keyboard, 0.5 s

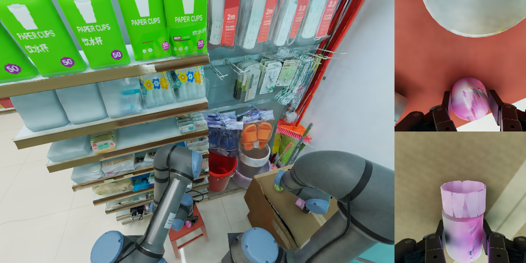R 601 984 315, 11 99 -11, 72 0 70, 41. L -95 1270 311, -2 98 -18, 100 0 -7, 47. Camera 1786, -2 72 69, 100 3 0

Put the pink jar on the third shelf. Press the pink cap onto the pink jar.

R> a5 r21 w2 x40 L> r24 w2 x40
